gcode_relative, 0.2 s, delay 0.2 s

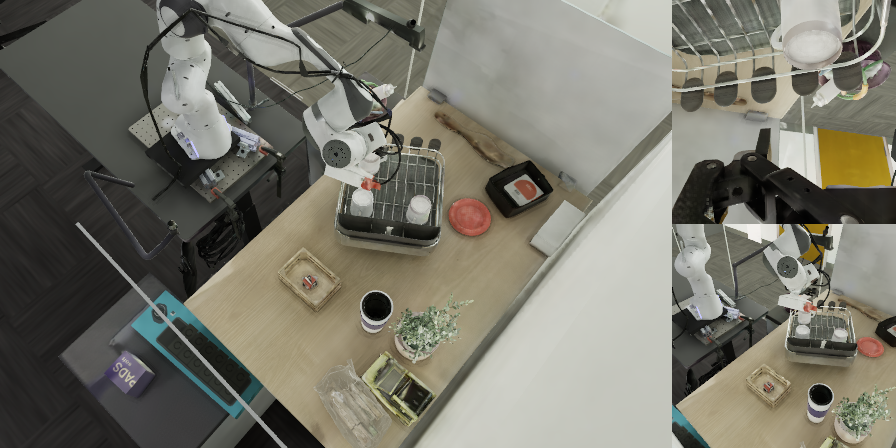R 495 229 457, -20 65 -73, -96 -30 0, 86. Camera 999 -508 1687, -29 34 -90, 76 65 1

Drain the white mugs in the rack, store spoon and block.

G91 G1 X0.0 Y0.0 Z0.0 A0.0 B0.0 C0.0 S86.5
